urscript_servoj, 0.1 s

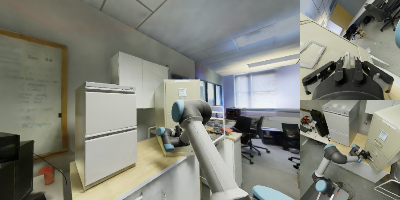R joints -203 -49 95 -182 -158 102, 597 -356 225, -11 -96 -25, -46 28 -85, 33. Camera -33 511 543, 81 -59 3, -59 -81 -2
servoj([-3.5415, -0.8561, 1.6514, -3.1764, -2.7607, 1.7884])
rq_move(157)

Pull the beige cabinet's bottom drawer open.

servoj([-3.5493, -0.8380, 1.6330, -3.1903, -2.7538, 1.7735])
